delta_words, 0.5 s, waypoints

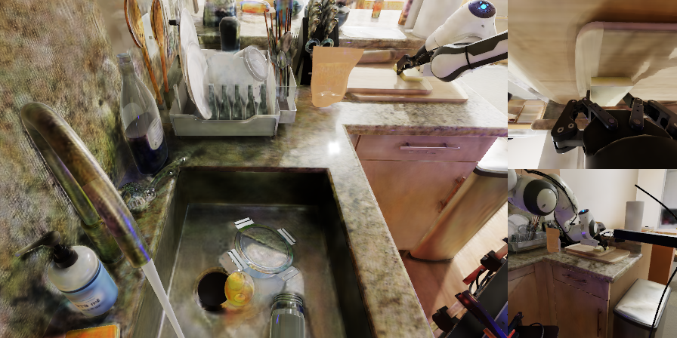R 606 444 1052, -2 79 62, -100 -1 -1, 77. Camera 489, 1 67 74, 100 -2 0

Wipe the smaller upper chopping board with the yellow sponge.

R right 1 up 5 away 1 tipaway 0 open 12
